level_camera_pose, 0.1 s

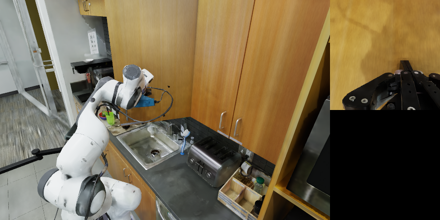R -133 440 1005, -1 64 77, -100 3 -4, 0. Camera 1096, 0 46 89, 100 0 0
R467610501499564577400503496000

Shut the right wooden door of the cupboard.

R464608514495563577400500493000
